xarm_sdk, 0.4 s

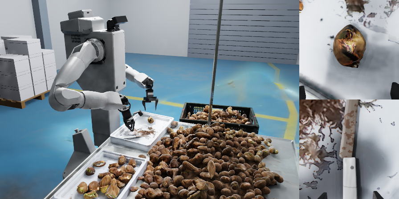R 299 -184 89, 23 14 -96, 54 -84 0, 42. L 316 144 110, 25 -56 -79, -91 -41 0, 78. Camera 967 -1651 886, -32 88 -34, 94 34 0
right.set_servo_cartesian([298.8, -184.1, 88.6, 179.8, -15.7, 32.9])
right.set_gripper_position(397)
left.set_servo_cartesian([316.2, 143.6, 109.7, 180.0, -38.0, -65.5])
left.set_gripper_position(736)

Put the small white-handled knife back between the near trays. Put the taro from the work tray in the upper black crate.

right.set_servo_cartesian([299.3, -184.7, 63.2, 179.9, -15.5, 32.8])
right.set_gripper_position(405)
left.set_servo_cartesian([327.5, 117.8, 83.6, 179.8, -37.7, -66.6])
left.set_gripper_position(747)
